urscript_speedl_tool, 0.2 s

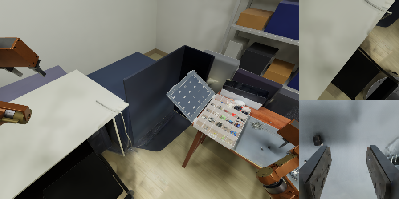R 667 672 313, -2 100 4, 56 5 -83, 27. L -454 320 449, 3 94 34, 100 -2 -2, 84. Base. Camera 728, 0 72 70, 100 0 0

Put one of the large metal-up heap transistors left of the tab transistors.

speedl(in_tool([-0.023, 0.305, 0.006, -0.17, 0.02, 1.20]), a=5) # right
rq_move(172) # right
speedl(in_tool([0.000, 0.000, 0.000, 0.00, 0.00, 0.00]), a=5) # left
rq_move(0) # left
set_base([0.000, 0.000, 0.00])
